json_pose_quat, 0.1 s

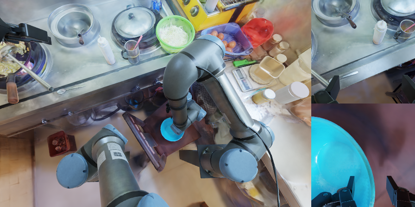R 281 -165 -275, -26 8 -96, 91 -30 -28, 49. L 380 357 446, 51 0 -86, -3 -100 -2, 88. Camera 68 12 765, 32 -2 -95, -3 -100 2
{"right": {"position": [0.281, -0.165, -0.275], "rotation": [0.111, -0.802, -0.580, 0.084], "gripper": 0.049}, "left": {"position": [0.380, 0.357, 0.446], "rotation": [0.005, -0.964, 0.017, -0.264], "gripper": 0.088}}

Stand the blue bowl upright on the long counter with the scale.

{"right": {"rotation": [0.111, -0.803, -0.580, 0.083], "gripper": 0.044}}
